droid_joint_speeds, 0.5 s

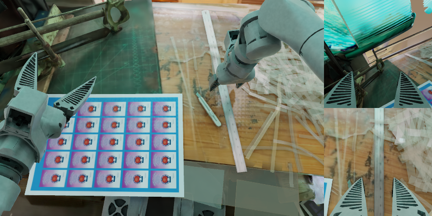R joints 17 -25 -106 -51 125 -63 -25, 621 -175 33, 15 5 -99, 23 -97 -1, 80. L joints 84 1 23 -167 94 71 -71, 471 221 323, 94 0 -34, -14 -91 -38, 119. Camera 206 -48 802, 38 8 -92, 12 -99 -4

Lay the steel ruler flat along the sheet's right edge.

[0.01, 0.03, -0.09, 0.02, 0.02, 0.04, 0.05, 0.34, 0.00, 0.00, 0.00, 0.00, 0.00, 0.00, 0.00, 0.01]
